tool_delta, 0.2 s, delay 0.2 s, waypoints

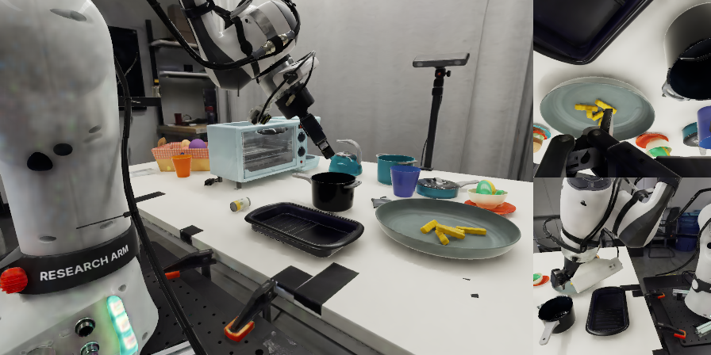R 137 127 664, 54 84 -5, 8 0 100, 88. Camera 286, -1 26 97, 100 4 0

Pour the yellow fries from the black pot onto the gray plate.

done
